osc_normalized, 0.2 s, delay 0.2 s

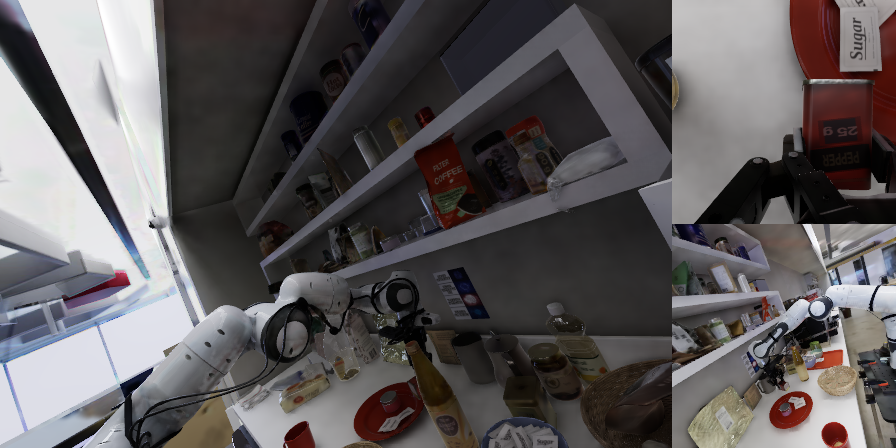R 696 58 83, -32 6 -95, 31 95 -5, 46. Camera 141 -663 557, 58 81 10, 76 -49 -43

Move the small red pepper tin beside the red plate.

[0.022, -0.079, -0.035, -0.002, 0.001, -0.224, 0.86]
